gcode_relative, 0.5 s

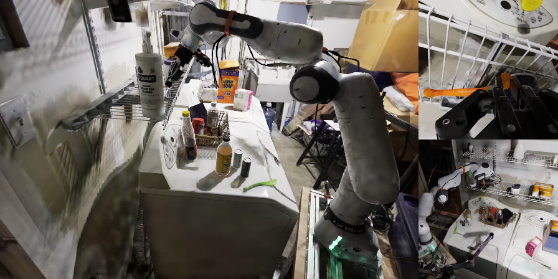R 782 -53 364, 37 35 -86, -70 71 -1, 15. Camera 265 658 630, 34 -78 -53, -90 -43 6

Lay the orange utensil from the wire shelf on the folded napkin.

G91 G1 X-35.1 Y-22.5 Z16.0 A0.0 B0.0 C0.0 S0.0
